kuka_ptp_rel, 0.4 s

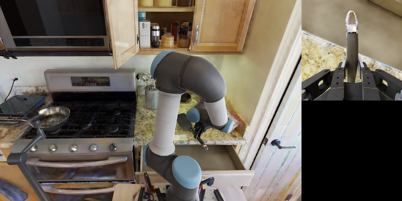R joints -223 -82 135 -144 -86 113, 395 -167 45, 6 3 -100, -39 92 0, 23. Camera -446 150 820, 86 -1 -52, -1 -100 0

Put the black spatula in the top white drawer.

PTP_REL {A1 -6.80, A2 -2.66, A3 1.01, A4 2.93, A5 -1.21, A6 -31.07}
GRIP(0.0)
